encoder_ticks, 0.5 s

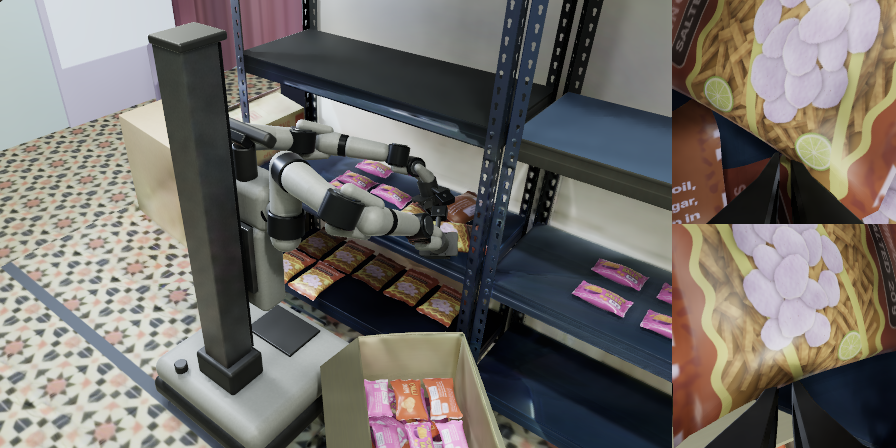R joints -81 107 -95 -114 57 13 -16, 327 -422 579, 65 10 -75, 39 -89 22, 8. L joints -77 -29 -64 -47 9 33 -61, 431 -332 594, 0 -39 -92, -89 41 -18, 7. Camera -892 -1052 1592, 63 53 -56, 65 -76 0
1125,3268,964,752,2699,2191,1868,8,1167,1714,1316,1510,2153,2422,1354,7

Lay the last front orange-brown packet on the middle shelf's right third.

1126,3272,962,756,2691,2176,1871,9,1166,1714,1319,1511,2152,2416,1346,7
